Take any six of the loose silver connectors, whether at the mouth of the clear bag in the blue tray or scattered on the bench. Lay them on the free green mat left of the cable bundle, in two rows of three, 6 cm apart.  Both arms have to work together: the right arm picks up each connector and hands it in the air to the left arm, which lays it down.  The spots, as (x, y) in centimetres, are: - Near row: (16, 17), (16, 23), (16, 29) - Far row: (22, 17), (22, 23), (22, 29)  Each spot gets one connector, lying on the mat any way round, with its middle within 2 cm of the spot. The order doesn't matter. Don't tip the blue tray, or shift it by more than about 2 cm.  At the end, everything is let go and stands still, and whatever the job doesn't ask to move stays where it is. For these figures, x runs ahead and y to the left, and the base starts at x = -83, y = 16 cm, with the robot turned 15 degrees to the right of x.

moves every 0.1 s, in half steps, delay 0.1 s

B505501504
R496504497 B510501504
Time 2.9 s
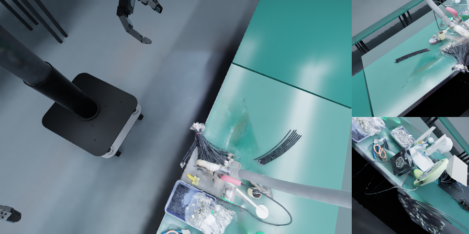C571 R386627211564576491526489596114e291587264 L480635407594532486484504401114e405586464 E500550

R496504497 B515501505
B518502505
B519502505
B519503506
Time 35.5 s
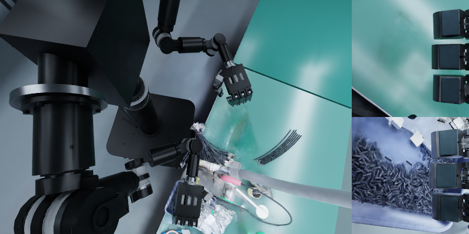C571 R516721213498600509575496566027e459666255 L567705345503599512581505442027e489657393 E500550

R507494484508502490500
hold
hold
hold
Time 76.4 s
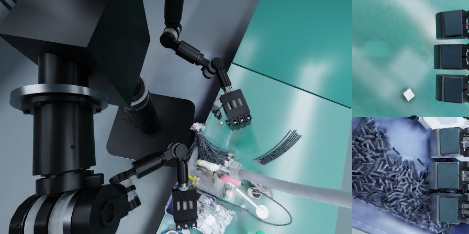C571 R516729214500598520558483580023e446670242 L565713316502599512583505444029e491664408 E500550

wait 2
R505500493
R510500488500498500500
R507502492
R502506498
R500508500
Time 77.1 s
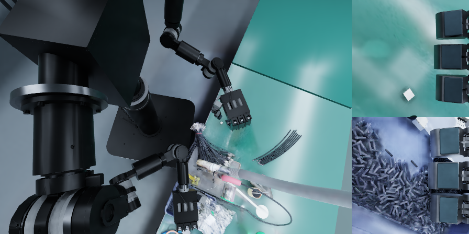C571 R516729213500598520558484580023e446671241 L565713316502599512583505444029e491664408 E500550

R500508500
R500508500
R500508502
R502504502
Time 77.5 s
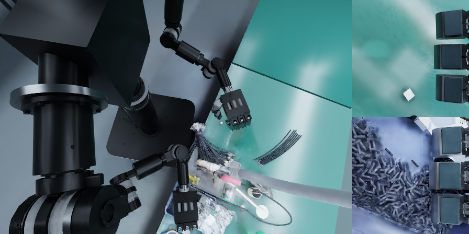C571 R516730213500598519558484580023e446670241 L565713316502599512583505444029e491664408 E500550

hold
hold
hold
hold
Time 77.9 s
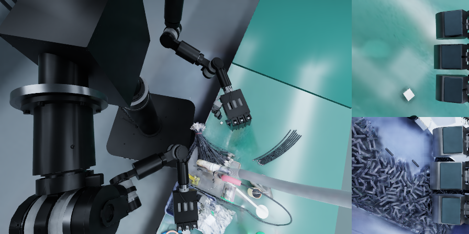C571 R516730213500598519558484580023e446670241 L565713316502599512583505444029e491664408 E500550

hold
R500500502
R502496502504500499500
hold
R500502500
R500506500
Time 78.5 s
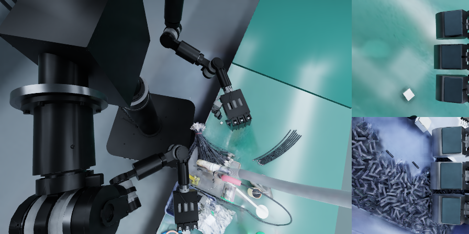C571 R516730213500598521558483580023e446671241 L565713316502599512583505444029e492664408 E500550

R500510500
R500508502
R502504502
R502502502500500500493
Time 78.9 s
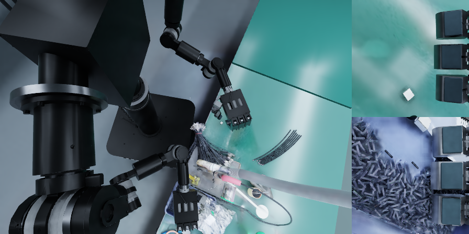C571 R517730212501598520558483580023e446671241 L565713316502599512583505444029e492664408 E500550

R502502502500500500493
hold
hold
hold
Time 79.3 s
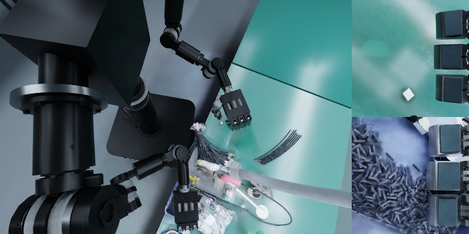C571 R517731213502598521558482580016e446670241 L565713316502599512582505444029e492664408 E500550

hold
R498502500
hold
R500502500500500500496
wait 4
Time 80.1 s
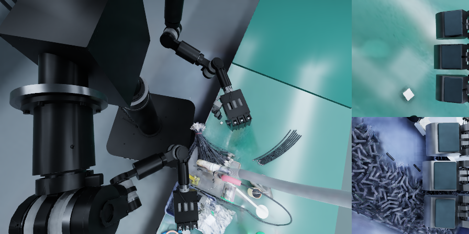C571 R517731213502598521558482580010e446670241 L565713316502599512583505444029e492664408 E500550

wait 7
R498494500500500500508
R500488500500500500508
R500482500500500500508
R500476500500500500507
R506470501
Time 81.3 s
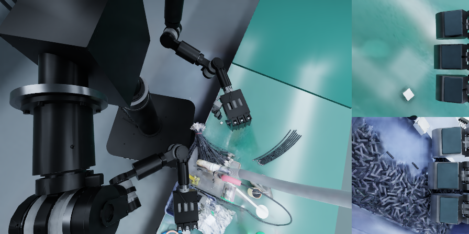C571 R517728213501598521558483580023e446671241 L565713316502599512583505444029e492664408 E500550

R513468501
R517472503
R517478503
R508488500
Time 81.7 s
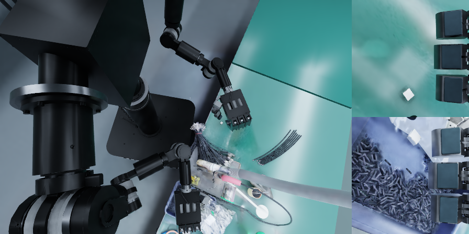C571 R519722213500598521558483580023e447671241 L565713316502599512582505444029e492664408 E500550

hold
hold
hold
R496500499493502506500
R491500498484504512500
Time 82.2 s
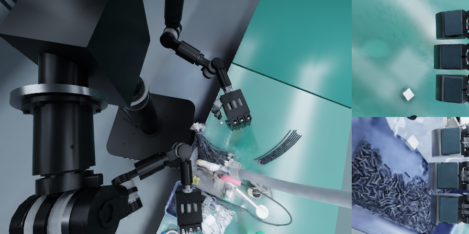C571 R519721213500598520558484580023e449670241 L565713316502599512582505444029e492664408 E500550

R485498497471506518500
R481496496461508527500
R481496496459510527500
R479496496461510527500
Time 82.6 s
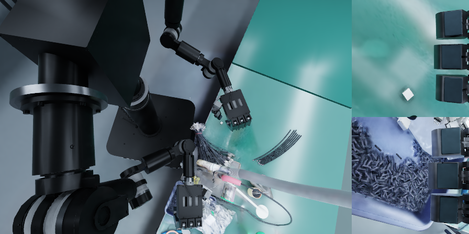C571 R515721212484599497563513577023e457669248 L565713316502599512582505444029e492664408 E500550

R485506499474506520500
R494516501486502509500
R498520502495502505500
R500520502
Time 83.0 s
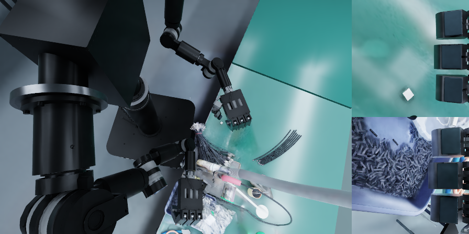C571 R512724211471594480563534570023e470663258 L565713316502599512582505444029e492664408 E500550

R500514502
R500508502
hold
hold
